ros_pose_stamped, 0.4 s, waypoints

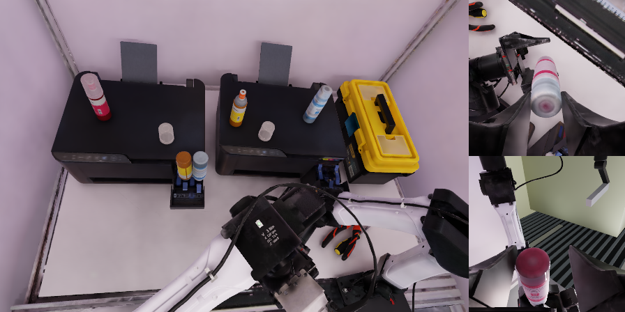R 83 3 150, -63 73 -27, -77 -63 11, 64. L 81 36 273, -31 -42 -85, -44 86 -26, 33. Camera 36 211 821, 46 -22 -86, -20 -97 15
right_pose: {position: {x: 0.0832, y: 0.0030, z: 0.1496}, orientation: {x: -0.704, y: 0.372, z: 0.563, w: 0.221}}
right_gripper: {position: 0.0640}
left_pose: {position: {x: 0.0814, y: 0.0356, z: 0.2733}, orientation: {x: 0.195, y: -0.942, z: 0.180, w: 0.203}}
left_gripper: {position: 0.0333}

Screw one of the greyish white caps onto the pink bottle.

right_pose: {position: {x: 0.0795, y: 0.0017, z: 0.1491}, orientation: {x: -0.713, y: 0.362, z: 0.556, w: 0.229}}
right_gripper: {position: 0.0638}
left_pose: {position: {x: 0.1165, y: 0.0814, z: 0.3197}, orientation: {x: 0.287, y: -0.906, z: 0.275, w: 0.142}}
left_gripper: {position: 0.0000}
